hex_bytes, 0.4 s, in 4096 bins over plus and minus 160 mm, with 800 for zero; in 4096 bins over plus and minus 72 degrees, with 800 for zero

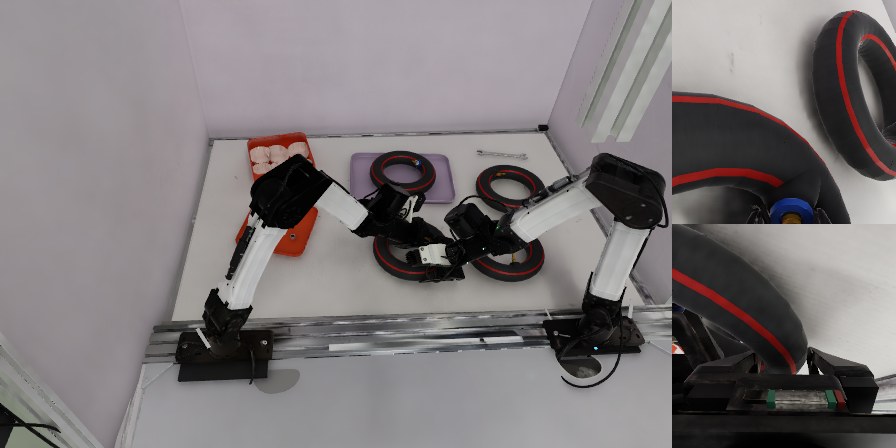R 208 911 748, -65 74 16, 19 36 -92, 43. L 235 895 832, 79 58 19, 58 -64 -50, 19. Camera 939, 0 71 71, 100 0 0

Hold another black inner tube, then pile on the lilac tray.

8028007FB8008008009E17FC7FF8077F97F97FE9EF
